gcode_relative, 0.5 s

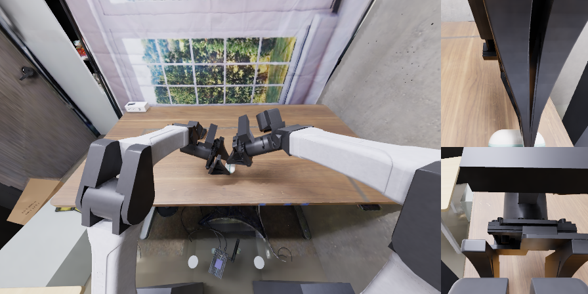R 402 1 131, 12 87 -48, 99 -14 -1, 0. L 412 5 89, -16 -93 -32, -99 17 2, 58. Camera 87 37 547, 69 -1 -72, -2 -100 -1

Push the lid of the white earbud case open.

T1 G91 G1 X-3.2 Y-10.5 Z-14.8 A-0.1 B0.2 C-0.1 S0.0
T2 G91 G1 X0.2 Y0.0 Z0.8 A0.3 B-0.1 C0.0 S17.5
